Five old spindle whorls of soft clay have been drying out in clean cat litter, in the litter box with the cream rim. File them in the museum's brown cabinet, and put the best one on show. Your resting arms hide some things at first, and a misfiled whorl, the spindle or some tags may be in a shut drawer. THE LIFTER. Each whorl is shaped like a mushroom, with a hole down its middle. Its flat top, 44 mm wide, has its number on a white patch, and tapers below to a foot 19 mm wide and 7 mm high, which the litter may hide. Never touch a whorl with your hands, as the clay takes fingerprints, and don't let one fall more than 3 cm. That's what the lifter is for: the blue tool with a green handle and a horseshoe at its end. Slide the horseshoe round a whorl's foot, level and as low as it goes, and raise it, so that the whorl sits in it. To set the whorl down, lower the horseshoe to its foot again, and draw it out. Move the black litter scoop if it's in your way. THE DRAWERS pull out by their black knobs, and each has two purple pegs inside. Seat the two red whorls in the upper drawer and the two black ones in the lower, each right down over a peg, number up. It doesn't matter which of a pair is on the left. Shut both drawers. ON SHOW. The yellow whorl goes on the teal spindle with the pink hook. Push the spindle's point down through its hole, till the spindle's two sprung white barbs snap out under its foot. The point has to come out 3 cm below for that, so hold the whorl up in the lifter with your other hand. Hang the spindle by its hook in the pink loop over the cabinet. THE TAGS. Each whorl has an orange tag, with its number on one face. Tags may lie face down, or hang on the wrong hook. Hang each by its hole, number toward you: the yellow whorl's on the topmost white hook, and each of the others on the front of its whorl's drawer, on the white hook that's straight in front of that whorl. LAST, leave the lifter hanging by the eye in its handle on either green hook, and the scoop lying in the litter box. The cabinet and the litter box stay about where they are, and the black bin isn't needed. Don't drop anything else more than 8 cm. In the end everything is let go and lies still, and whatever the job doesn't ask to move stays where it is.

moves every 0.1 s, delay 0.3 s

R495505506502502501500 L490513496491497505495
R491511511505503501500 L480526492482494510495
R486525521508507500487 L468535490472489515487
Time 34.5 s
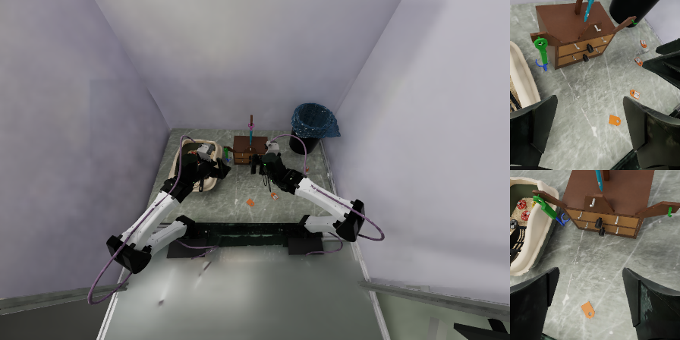C560 R513677364468546583595520525086 L469672357556533576583470452086

R484534530511511500487 L458535491467484518490
R481543537514514498480 L451539492463481520483
R481546541516515498489 L447543489460480522489
R482547542517516496482 L445546486459479522483
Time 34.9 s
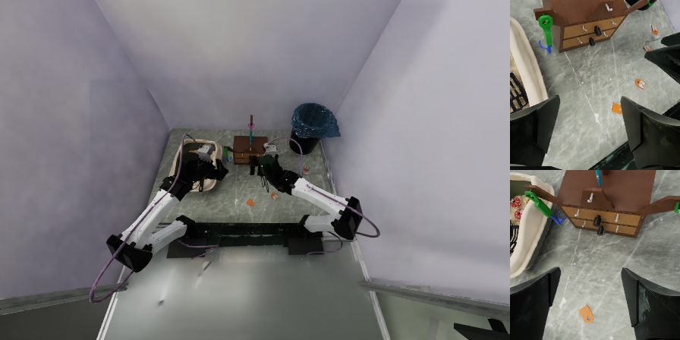C560 R511687367472546584596516523074 L464678356547552572588471463073

R484547541517516495489 L445544484459479522490
R487536537517515496485 L448539483462480521485
R489527533516514498492 L451535484464482520491
R492510527515512500492 L460526484471485517491
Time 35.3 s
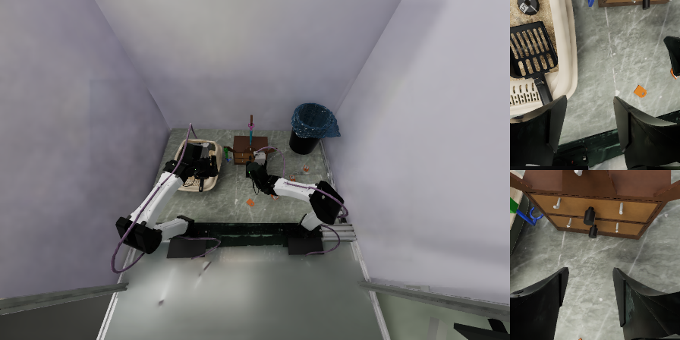C560 R505714378488542590599503512052 L448694356516587547599484495053

R491496524514510503500 L468517485478489513500
R491482519513507504500 L480506487487493508500
R492476515511505505500 L487499490493495505500
R494477511508504504500 L492496493496497503500
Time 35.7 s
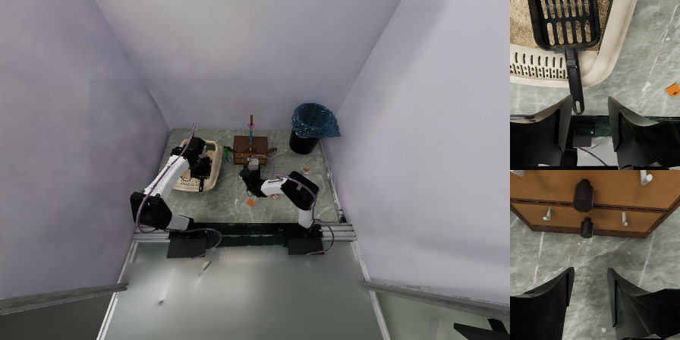C560 R504726382497538593600496504044 L438703354499597522600499510043

R495481508507504503500 L494496495497497502500
R496483507506503502500 L494496496498498502500
R497484507505503502500 L494497496498498502500
R497487506504502501500 L495498497498498502500
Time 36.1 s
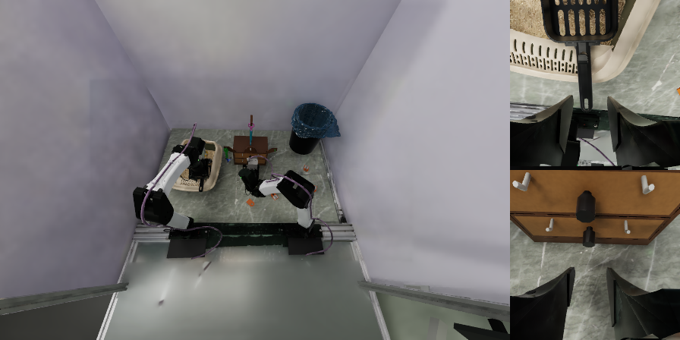C560 R503724384498533594600499502044 L437704353496598518599502512043

R498491504503502501500 L497499498
R500496501 L498500499
L499500499
hold
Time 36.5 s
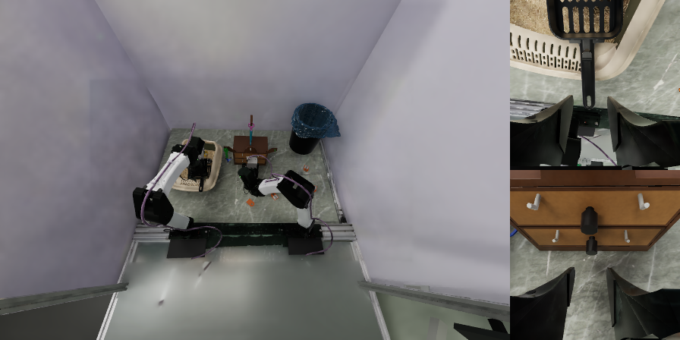C560 R502720386500529596600501500044 L435703352494598517599504513043

R500502500
R500502500
R500502499
R500502500
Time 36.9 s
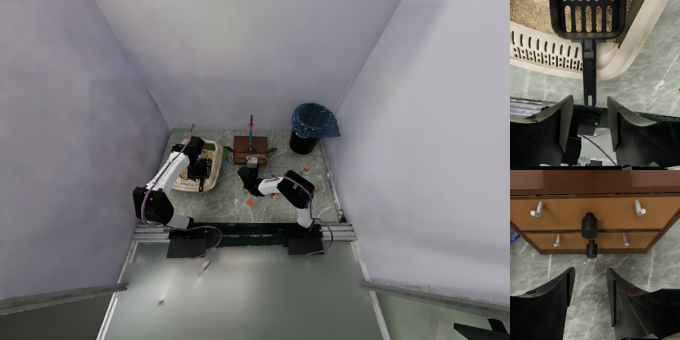C560 R502720386501528596600501499044 L435703352493598516599504514043

R500502500
R500502499
R500502500
R500502500
R501506509 L500509502
R502510518499500499500 L499518503499499499500
R500511524 L498525504
R500507527 L497531505
R500502526 L499530506
R498499523501498502500 L500526507500500499500
R497498516501498502500 L501523507
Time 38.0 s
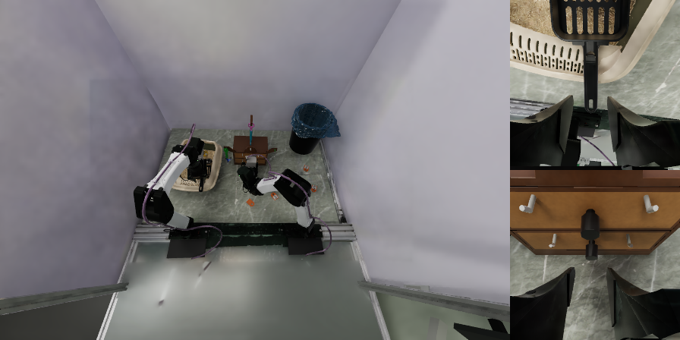C560 R502724391502530595600498498044 L434707352493599515599505515043

R498498510500498502500 L501521506
R498497506 L501517504
R498496505 L502512502
R499496505 L502509502
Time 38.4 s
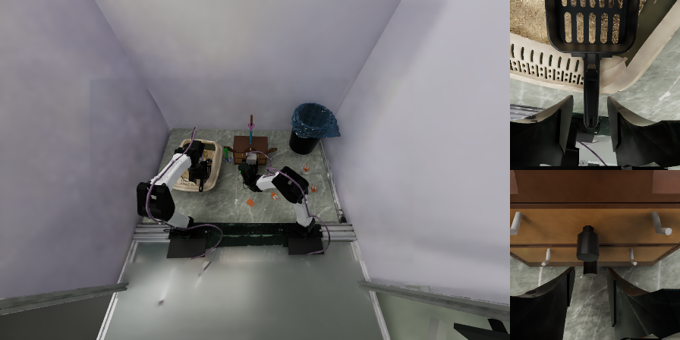C560 R502725395502530596600498498044 L433713354493599514598505517043

R500497505 L502508500
R500497505 L501508499
R500497504 L501508498
R499497502 L501507498
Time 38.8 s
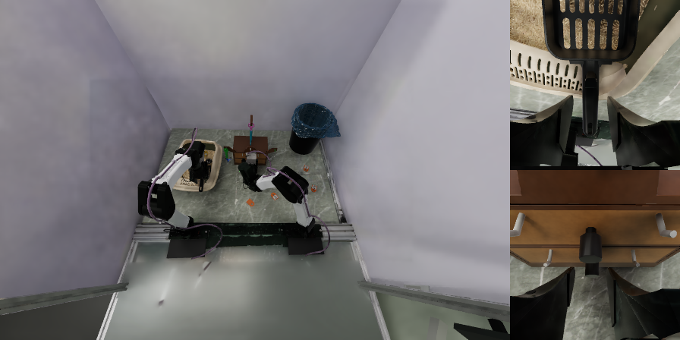C560 R501725395501530595600499499044 L434714355493599515598505517043

L501504500
L501502501
R500499499501500500466 L500501501500502499467
R500498499501500500466 L500501501500501499467
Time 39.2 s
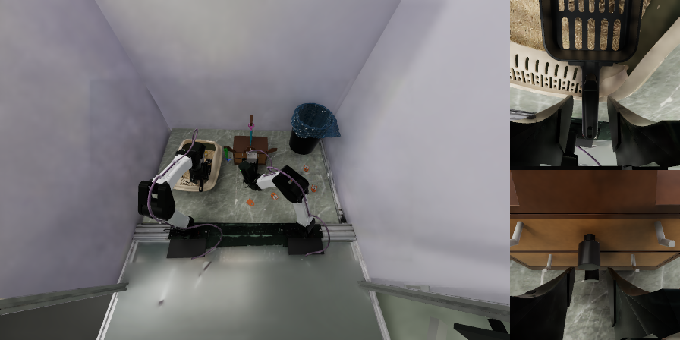C560 R501724396500530595600500500044 L433716354493599514598505517043

R500498499501500501477 L500501501500501500476
R500499499501500501494 L499501500500500500490
R500499499501500501494 L500500499500500501490
R500499499501500501494 L500500498499500500490
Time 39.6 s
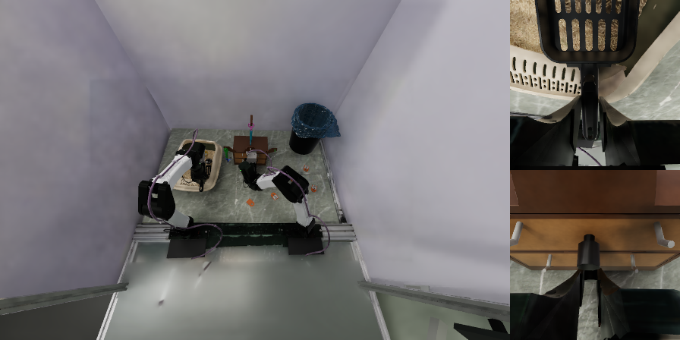C560 R502724396501530595600500500017 L434716355494599515599503515021

L500500497
L500500497
R499499489 L500490497500500501490
R498499478 L501480497501501501490
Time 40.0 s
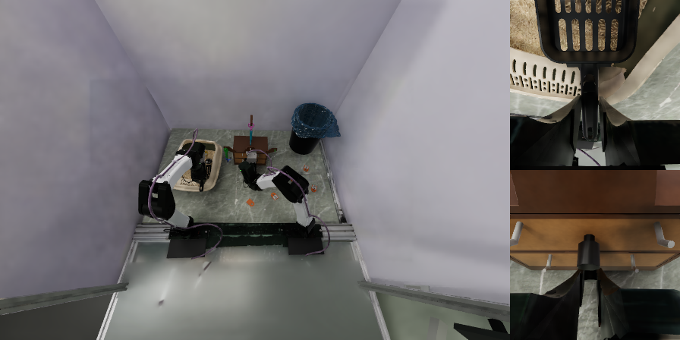C560 R502724396500530596600500500017 L434716355494599515599503515021

R499500464 L501465499513501502490
R500500452 L501450501526502504490
R500501446498500499490 L499441504537501505490
R501501445 L500441505541501506490
